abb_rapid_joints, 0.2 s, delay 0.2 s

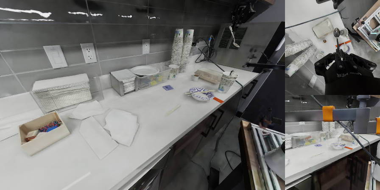R joints -30 -12 -18 -100 -1 96 -86, 340 -395 393, 9 -4 -100, -61 78 -9, 14. Camera 388 502 402, 46 -71 -54, -84 -55 1
MoveAbsJ [-30.1,-11.8,-17.7,-100.4,-1.3,95.6,-85.9], vmax, fine, tool0;
g_MoveTo 14.4;

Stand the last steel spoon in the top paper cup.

MoveAbsJ [-32.6,-18.7,-25.1,-115.8,11.2,99.8,-88.1], vmax, fine, tool0;
g_MoveTo 0.4;
